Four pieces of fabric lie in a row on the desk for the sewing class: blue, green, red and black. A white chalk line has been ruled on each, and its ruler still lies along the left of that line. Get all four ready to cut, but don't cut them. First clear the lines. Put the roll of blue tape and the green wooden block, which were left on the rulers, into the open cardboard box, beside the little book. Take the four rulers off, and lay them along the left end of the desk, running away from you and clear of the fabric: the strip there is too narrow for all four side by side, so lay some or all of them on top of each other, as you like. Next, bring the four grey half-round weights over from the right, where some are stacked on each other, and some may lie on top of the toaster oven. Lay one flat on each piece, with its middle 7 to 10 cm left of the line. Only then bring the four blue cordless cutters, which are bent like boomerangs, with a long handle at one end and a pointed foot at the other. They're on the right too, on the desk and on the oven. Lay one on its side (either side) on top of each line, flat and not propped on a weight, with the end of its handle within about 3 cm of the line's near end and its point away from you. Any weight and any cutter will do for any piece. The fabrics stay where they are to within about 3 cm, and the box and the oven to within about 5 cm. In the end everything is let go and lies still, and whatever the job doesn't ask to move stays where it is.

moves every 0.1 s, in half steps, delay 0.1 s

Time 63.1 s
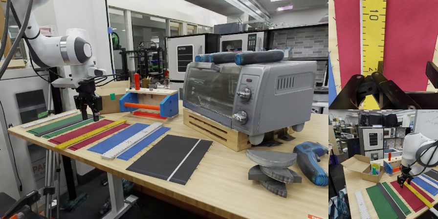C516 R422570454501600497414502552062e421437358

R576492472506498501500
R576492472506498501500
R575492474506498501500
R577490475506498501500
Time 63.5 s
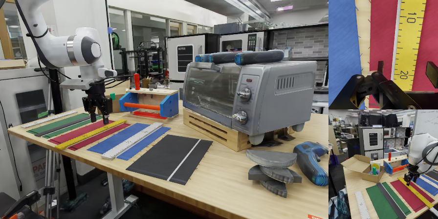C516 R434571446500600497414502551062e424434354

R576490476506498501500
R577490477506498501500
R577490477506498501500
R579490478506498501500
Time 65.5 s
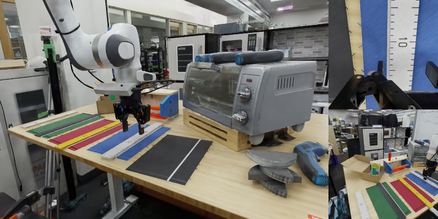C516 R469573421499600497413501549062e432429343

R518488530506500497500
R516488531506500497500
R516488531506498497500
R516488531505498498500
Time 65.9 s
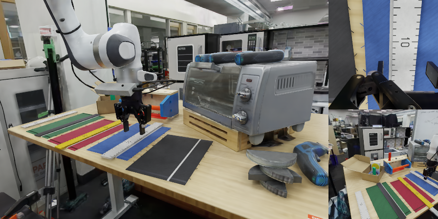C516 R470572421499600498413500549062e432429343

R513490527
R510492523
R507498517
R503502511
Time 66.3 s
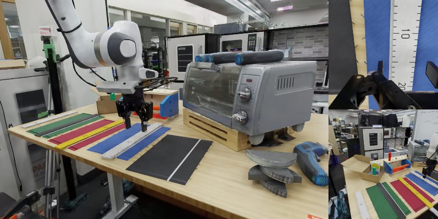C516 R472570423500600500413500548062e432429343

R500506504
R498508504
R497508501
R497506501
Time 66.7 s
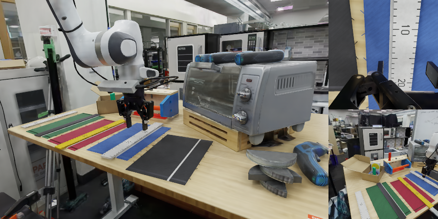C516 R472570424500600501412500548062e432430343

hold
hold
hold
hold
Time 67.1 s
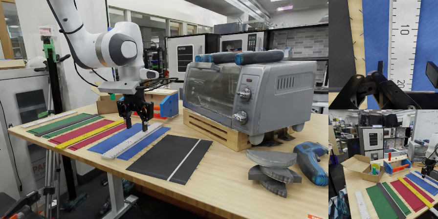C516 R472571425500600500412500548062e433430344

hold
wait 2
R498512499
R498522499
R498530499
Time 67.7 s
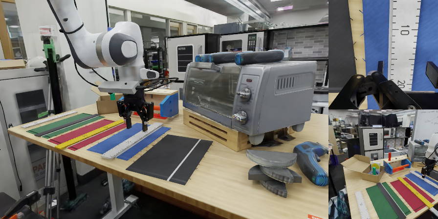C516 R472571424500600499412500548062e433430345

R499532502
R502530505
R504528509
R505526512506500497500
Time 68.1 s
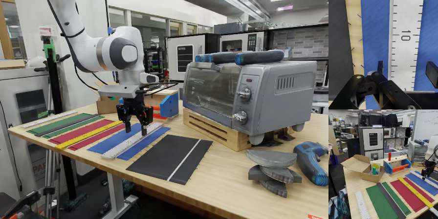C516 R471575423499600498412500548062e434431346

R505520512506500497500
R503520511
R504518509
R504514509
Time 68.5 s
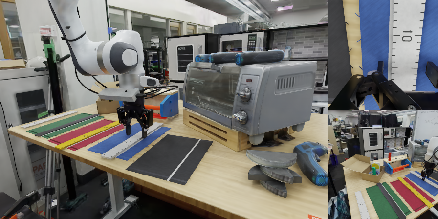C516 R471577424499600498412500548062e434432348

R504510509
R504508509
R504506509
R503506506
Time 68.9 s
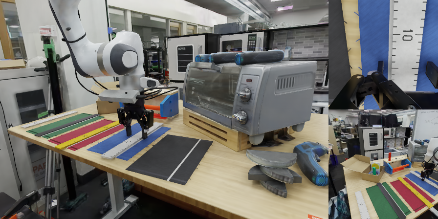C516 R471578424499600499412500548062e435433348

R502506501
hold
hold
hold
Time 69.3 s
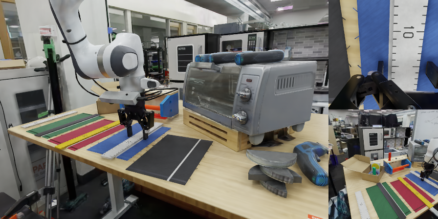C516 R472579425500600500412500548062e435433349

R499498497
R499498497
R499498497
R499498497
R499498497
R499498497
R499498497500502500460
R499498497500502500460
R499498497500502500460
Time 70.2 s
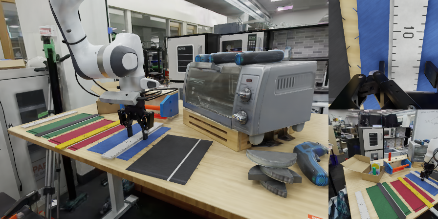C516 R472579425500600501412500548054e435433349

R501502494497502501460
R499506493497502501460
R499504493497502501460
R499504493497502501460
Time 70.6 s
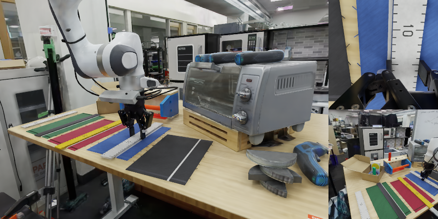C516 R472578425500600501412500548040e435433349

R499504493
R499504493
R499504493
R499504493
R499504493
R498504495
R498504495
R498504495
R498504495
R498504495
R498504495
R498504495
R498504495
R498504495
R498504495
R498504495
R498504495
R498488495
R498472495
R489446499
R481420506
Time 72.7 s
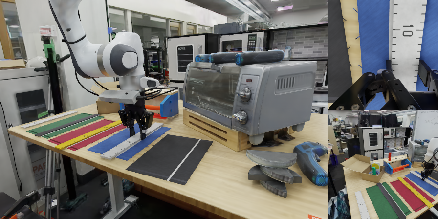C516 R472578424500600500413500549040e434433348

R463406523
R445400537
R428414548
R416430553
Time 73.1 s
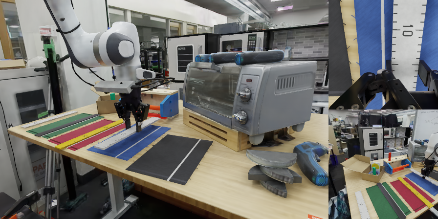C516 R467570425499600498413500550040e431430344

R412448556
R414458556503498499490
R417462558
R418462561
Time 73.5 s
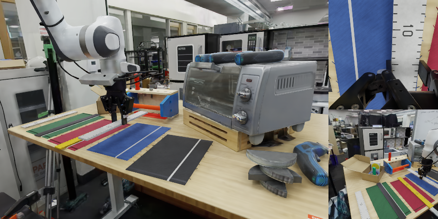C516 R454565431499600498414500550040e427428343

R420460566504500497490
R419460568
R418462570
R418464570
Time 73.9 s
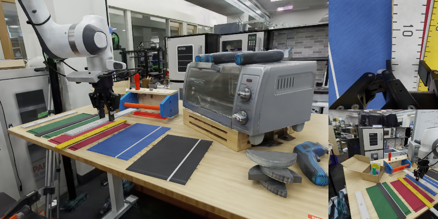C516 R442563436499600499414500551040e424428344

R417468572
R416470574500498500490
R415472575
R414472577
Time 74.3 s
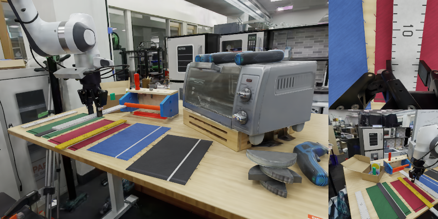C516 R431561442500600499414500552040e421428345

R415472580
R415474580503500499490
R415474580
R413474579
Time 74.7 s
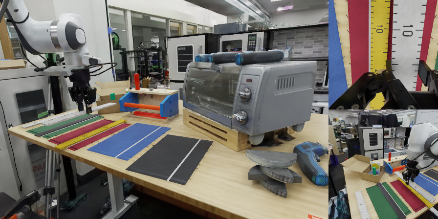C516 R417559449500600498415500552040e418431349

R413474579
R413472581
R412474582
R412474582502500501490
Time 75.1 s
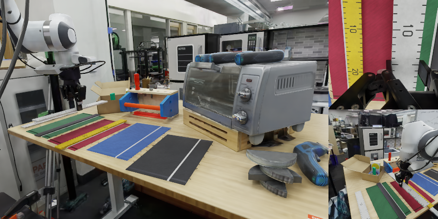C516 R405557457500600499415501553040e416434354

R411476584
R411478584
R412482587
R412484587
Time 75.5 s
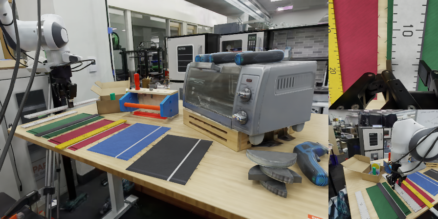C516 R393556464500600498416501554040e412438360

R412488590
R412490590502500501490
R413492592
R413494592
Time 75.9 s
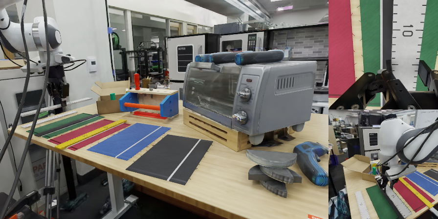C516 R382557473500600498416501554040e408445367

R414498595
R416500596
R419506595
R420510596504500500490
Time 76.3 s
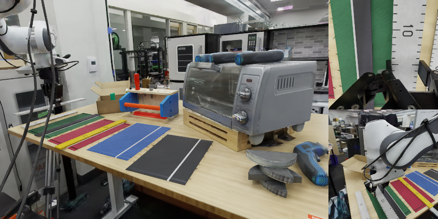C516 R371559482500600498416501554040e404455374

R427522593
R431530588
R449522571
R462526559
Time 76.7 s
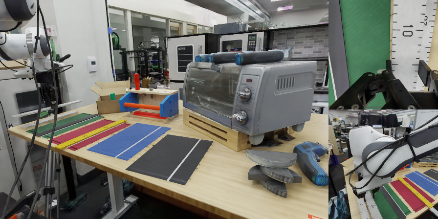C516 R361564490501600498416502555040e398468381

R474524550
R479522543
R482514538
R483508532
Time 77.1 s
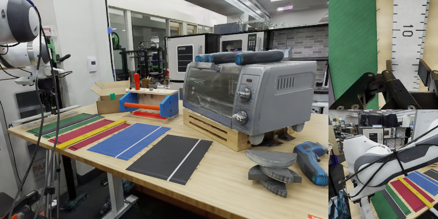C516 R358571495501600498416502555040e395479384

R486504527
R490500524
R492498520
R492490519
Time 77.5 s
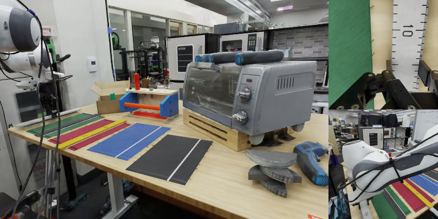C516 R357576496501600498416502555040e394485386

R492490519
R492490520
R492492519
R492494519
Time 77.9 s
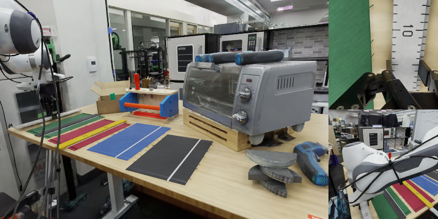C516 R357577496501600498417502555040e394486386

R492494519
R492492519
R492492519
R493492517
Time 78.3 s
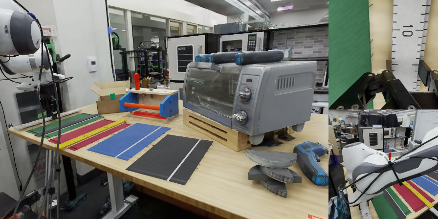C516 R357577496501600498417502555040e394486386

R492492516
R493492514
R493490512
R498492508
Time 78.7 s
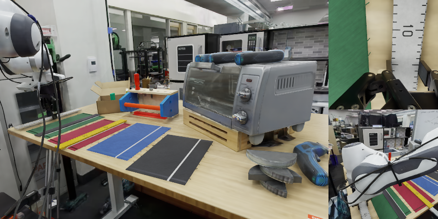C516 R356577497500600499417501555040e394488386

R500492504
R502492501
R503494499
R502496496
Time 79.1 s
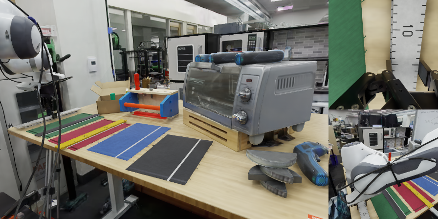C516 R356577499500600500417500555040e394489386

R502498496
R502500496
hold
hold
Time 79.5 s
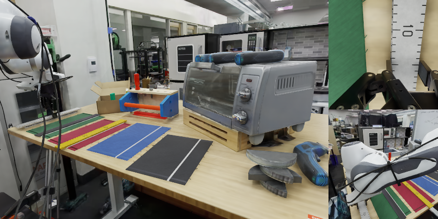C516 R356576498500600500416500555040e394489386

hold
R501498498500502500518
R501498498500502500518
R499498497500502500518
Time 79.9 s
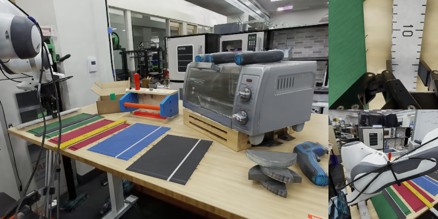C516 R356576498500600500416500554043e394489386

R499498497500502500511
hold
hold
hold
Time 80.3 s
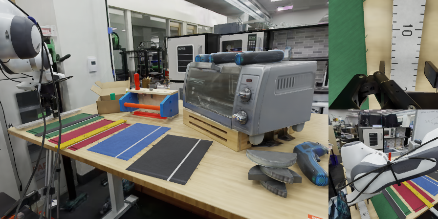C516 R356576499500600500416500554058e394489386

hold
hold
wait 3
R505476496
R510450494
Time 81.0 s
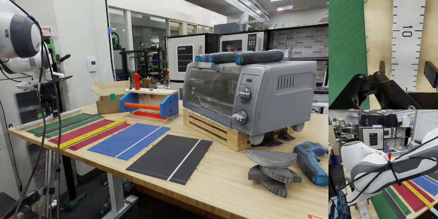C516 R356576498501600500416501555058e394487386

R529440479
R545442465
R563460449
R574476437
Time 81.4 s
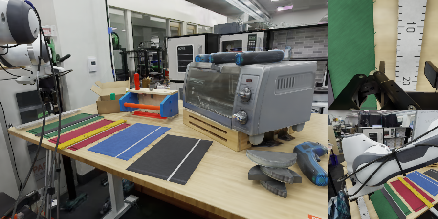C516 R360568497502600501417501555058e396478384

R577490430
R575496426
R570498426499494506500
R565498428499494506500
